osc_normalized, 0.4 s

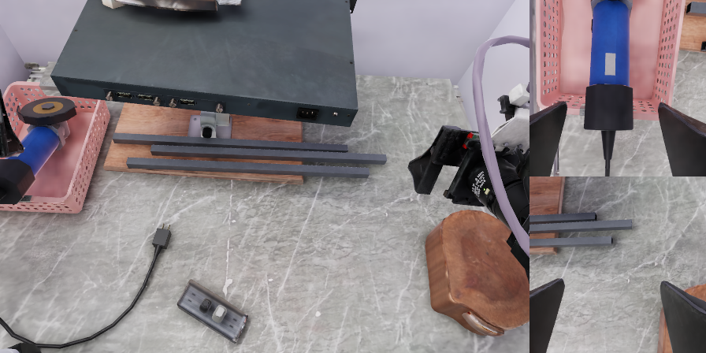R 308 -306 238, 88 5 -48, -1 -99 -13, 88. L 348 425 194, 65 2 -76, 7 -100 3, 88. Camera 2 -3 700, 51 -4 -86, 1 -100 6

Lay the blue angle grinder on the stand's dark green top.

[0.000, 0.000, 0.000, 0.000, 0.000, 0.000, -1.00, 0.011, 0.029, -0.003, 0.010, 0.002, -0.007, -1.00]
